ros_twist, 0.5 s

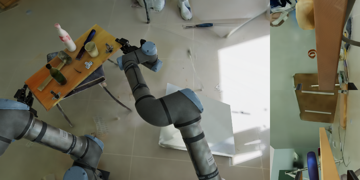R 811 306 445, 42 91 1, -2 2 -100, 58. L 405 768 438, 99 13 0, 0 4 -100, 57. Camera 36 -195 1439, 41 27 -87, 26 -95 -17

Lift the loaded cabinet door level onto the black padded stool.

right_twist: {linear: {x: -0.034, y: -0.073, z: 0.000}, angular: {x: 0.01, y: -0.01, z: 0.00}}
right_gripper: {position: 0.066}
left_twist: {linear: {x: -0.080, y: -0.008, z: -0.002}, angular: {x: 0.01, y: 0.00, z: 0.12}}
left_gripper: {position: 0.066}
